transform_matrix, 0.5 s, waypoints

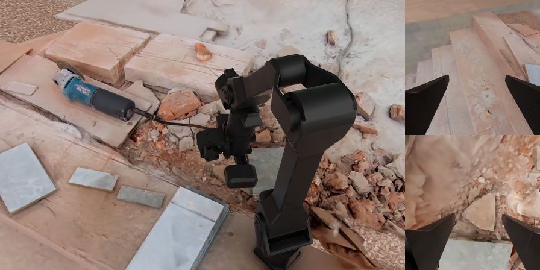R 208 -390 -19, 6 9 -99, 81 -59 0, 73. L 357 311 283, 78 2 -62, 2 -100 -1, 86. Camera -123 -7 696, 48 -43 -77, -67 -74 0
right matrix: 0.587 0.808 0.057 0.208 0.803 -0.590 0.085 -0.390 0.103 -0.004 -0.995 -0.019; gripper: 0.073
left matrix: 0.625 0.021 0.780 0.357 0.006 -1.000 0.022 0.311 0.781 -0.010 -0.625 0.283; gripper: 0.086

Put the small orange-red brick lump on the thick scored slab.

right matrix: 0.588 0.807 0.055 0.207 0.802 -0.591 0.085 -0.390 0.101 -0.006 -0.995 -0.042; gripper: 0.031
left matrix: 0.624 0.020 0.781 0.357 0.005 -1.000 0.022 0.311 0.782 -0.010 -0.624 0.283
